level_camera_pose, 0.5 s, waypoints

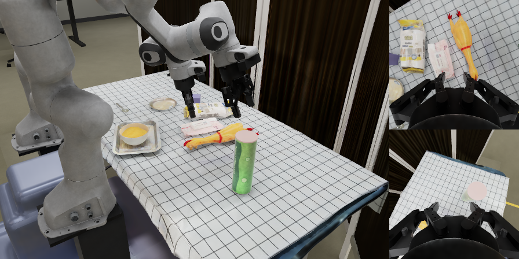R 158 458 891, 33 92 -22, -58 1 -82, 85. L -12 574 1110, 21 98 5, 14 2 -99, 50. Camera 700, 0 51 86, 100 0 0
R539615473533592478442501418085 L497643528521598505514502401050

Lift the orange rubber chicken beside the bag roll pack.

R546613482482598513441500419085 L515655516523597511542500409050
